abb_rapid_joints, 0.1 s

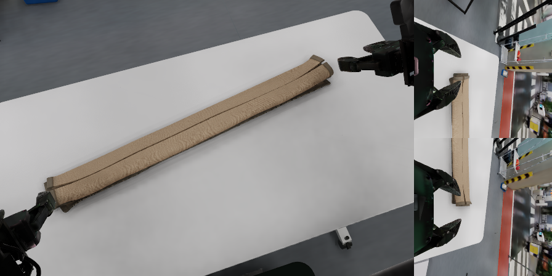R joints -24 -37 1 -85 -22 57 21, 604 -442 121, 70 11 -70, 16 -99 0, 73. L joints 5 26 18 -123 54 70 28, 465 386 117, 69 12 -71, 17 -99 0, 73. Camera 150 83 858, 42 -13 -90, -30 -95 0
T_ROB_R: MoveAbsJ [-24.1,-37.3,0.6,-84.6,-22.0,56.7,21.2], vmax, fine, tool0;
T_ROB_R: g_MoveTo 72.9;
T_ROB_L: MoveAbsJ [4.6,26.0,18.4,-123.4,53.5,70.3,27.6], vmax, fine, tool0;
T_ROB_L: g_MoveTo 73.2;

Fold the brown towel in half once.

T_ROB_R: MoveAbsJ [-24.2,-37.2,0.7,-84.6,-22.0,56.5,21.4], vmax, fine, tool0;
T_ROB_R: g_MoveTo 73.6;
T_ROB_L: MoveAbsJ [4.6,26.0,18.4,-123.5,53.5,70.2,27.5], vmax, fine, tool0;
T_ROB_L: g_MoveTo 74.0;
